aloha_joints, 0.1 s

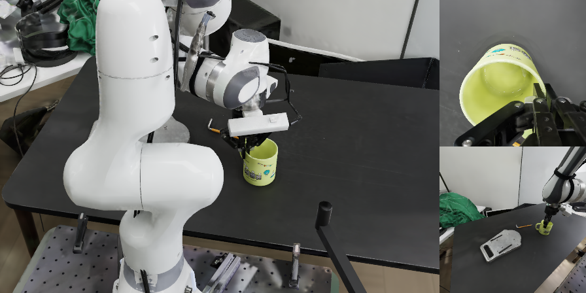R joints 12 12 -24 -150 16 161 -47, 418 -113 86, 0 0 -100, -35 94 0, 6. Camera -598 -236 1045, 72 13 -68, 18 -98 0
[0.205, 0.216, -0.417, -2.609, 0.274, 2.814, -0.824, 0.07]

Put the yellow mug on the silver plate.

[0.221, 0.092, -0.458, -2.626, 0.120, 2.719, -0.855, 0.00]
